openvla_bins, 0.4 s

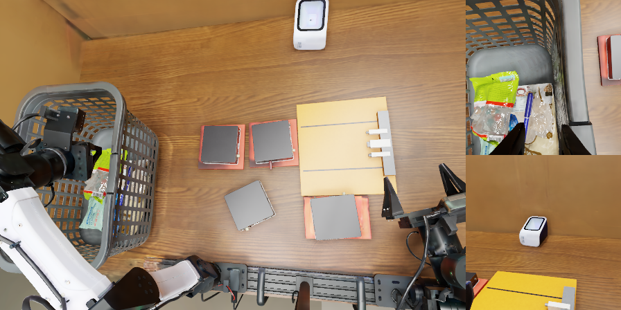R 353 42 597, -22 -94 27, 96 -25 -11, 102. L -298 -9 650, 17 -24 96, 98 11 -15, 23. Camera 858, -24 -21 -95

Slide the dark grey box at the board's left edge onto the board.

128 128 128 128 128 128 253 208 116 123 140 151 165 60
